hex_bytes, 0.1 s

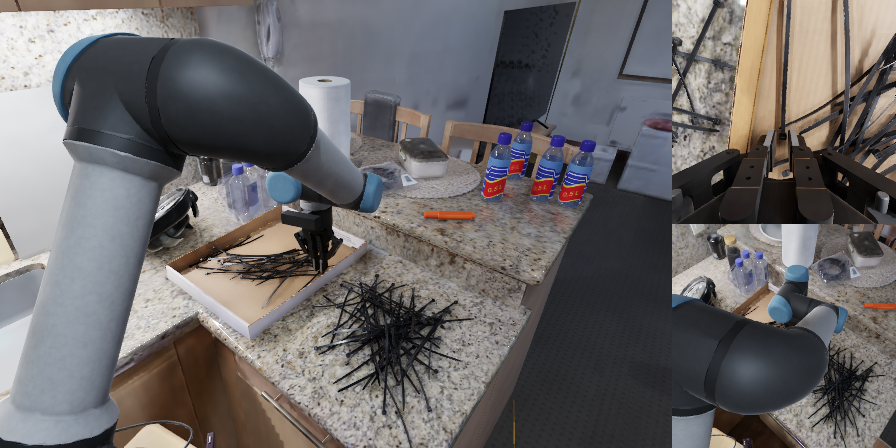R -41 586 784, 4 99 -14, -86 10 49, 13. Camera 619, 0 51 86, 100 0 0

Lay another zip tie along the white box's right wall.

8008057917FC7E77F9D99
